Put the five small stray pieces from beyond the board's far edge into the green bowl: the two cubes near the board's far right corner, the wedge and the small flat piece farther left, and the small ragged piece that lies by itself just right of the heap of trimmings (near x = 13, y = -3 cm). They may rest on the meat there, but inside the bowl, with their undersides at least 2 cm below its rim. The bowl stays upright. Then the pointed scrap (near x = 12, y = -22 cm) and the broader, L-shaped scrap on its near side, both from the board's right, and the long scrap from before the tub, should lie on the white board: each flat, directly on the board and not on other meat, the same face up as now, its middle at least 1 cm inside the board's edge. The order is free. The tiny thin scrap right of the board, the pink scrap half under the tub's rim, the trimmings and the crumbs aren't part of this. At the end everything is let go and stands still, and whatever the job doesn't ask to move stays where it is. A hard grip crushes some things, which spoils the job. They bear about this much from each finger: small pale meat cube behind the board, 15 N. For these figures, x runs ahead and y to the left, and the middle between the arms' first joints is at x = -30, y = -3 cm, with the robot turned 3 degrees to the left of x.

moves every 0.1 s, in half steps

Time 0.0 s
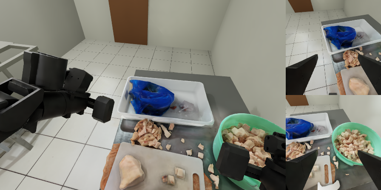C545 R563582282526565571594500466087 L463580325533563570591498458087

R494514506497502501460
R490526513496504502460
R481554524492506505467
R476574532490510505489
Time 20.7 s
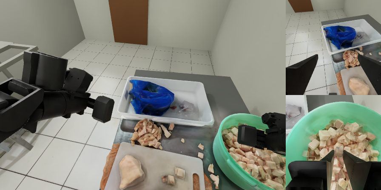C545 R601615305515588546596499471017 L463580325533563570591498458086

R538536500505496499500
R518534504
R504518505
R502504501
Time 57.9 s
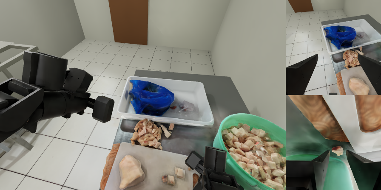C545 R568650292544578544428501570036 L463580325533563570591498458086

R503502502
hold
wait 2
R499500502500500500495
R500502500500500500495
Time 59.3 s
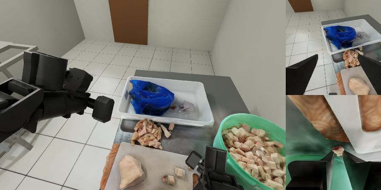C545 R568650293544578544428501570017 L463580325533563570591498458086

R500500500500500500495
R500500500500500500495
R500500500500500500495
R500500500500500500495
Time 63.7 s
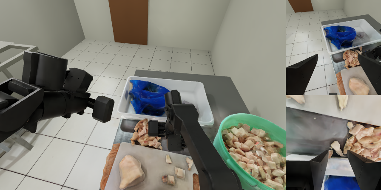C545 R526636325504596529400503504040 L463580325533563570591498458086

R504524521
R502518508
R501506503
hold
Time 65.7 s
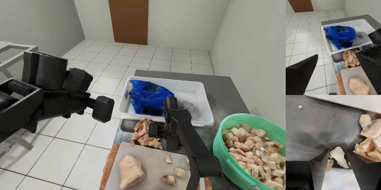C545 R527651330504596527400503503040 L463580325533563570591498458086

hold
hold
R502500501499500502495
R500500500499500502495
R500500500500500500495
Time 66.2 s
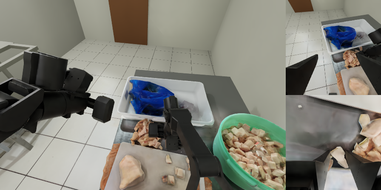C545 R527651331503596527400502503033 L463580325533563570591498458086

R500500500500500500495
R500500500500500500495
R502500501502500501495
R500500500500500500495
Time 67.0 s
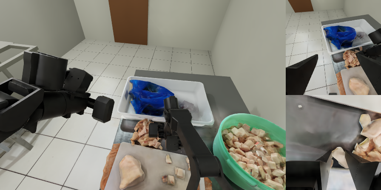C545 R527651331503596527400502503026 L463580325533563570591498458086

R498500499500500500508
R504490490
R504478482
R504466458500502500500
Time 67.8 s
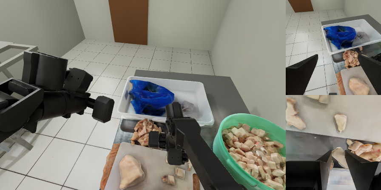C545 R525642312503596527400501507026 L463580325533563570591498458086

R432496412503496499500
R434508424501494498500
R443516440500494500500
R467524466
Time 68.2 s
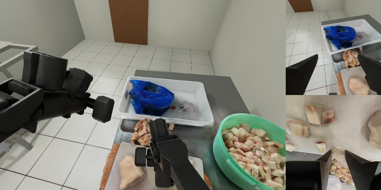C545 R513643299502596528400502503026 L463580325533563570591498458086

R480530483
R493526496
R498524499
R500512500
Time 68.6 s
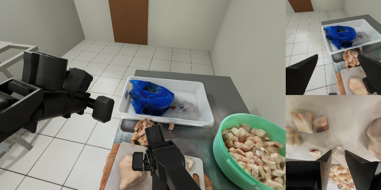C545 R511648297502596528400501503026 L463580325533563570591498458086

R501506498
hold
hold
hold
R500500500498498499520
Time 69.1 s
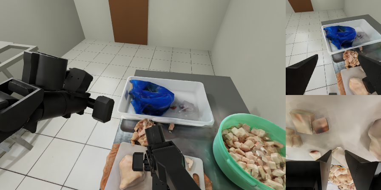C545 R511648297502596528400502503031 L463580325533563570591498458086

R500498500498498499520
R498484499500500500510
R500474496
R496448484
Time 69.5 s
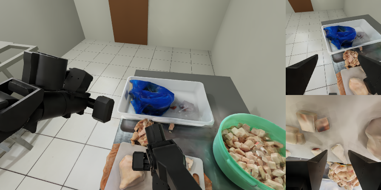C545 R511644296503596528400502503045 L463580325533563570591498458086

R492430471499500502500
R481424462
R476430455
R480448464
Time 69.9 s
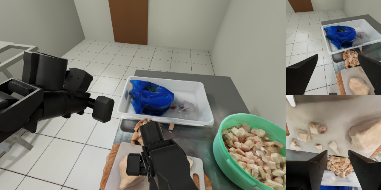C545 R508631289502596528400501503045 L463580325533563570591498458086

R487464476
R495482490
R499494497
hold
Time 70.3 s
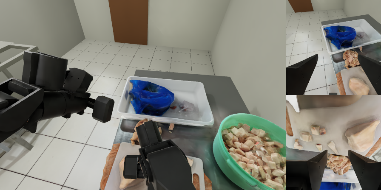C545 R507627287502596528400501503045 L463580325533563570591498458086

hold
hold
hold
hold
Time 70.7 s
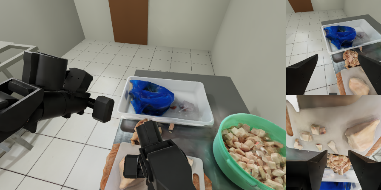C545 R507627287502596528400501503045 L463580325533563570591498458086

hold
hold
hold
hold
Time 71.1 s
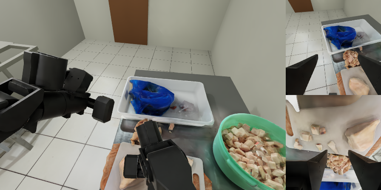C545 R507627287502596528400501503045 L463580325533563570591498458086

hold
hold
hold
hold
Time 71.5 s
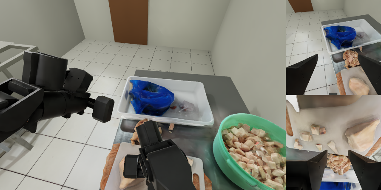C545 R507627287502596528400501503045 L463580325533563570591498458086

done
